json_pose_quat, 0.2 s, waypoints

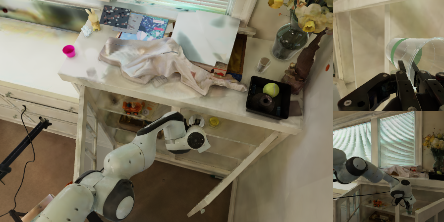R 841 43 -293, 44 26 -86, 74 43 51, 13. Camera 385 -172 887, 32 31 -89, 69 -72 0
{"arm": {"position": [0.841, 0.043, -0.293], "rotation": [0.132, 0.480, 0.837, 0.228], "gripper": 0.013}}

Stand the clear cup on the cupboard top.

{"arm": {"position": [0.846, 0.045, -0.291], "rotation": [0.141, 0.478, 0.831, 0.248], "gripper": 0.012}}
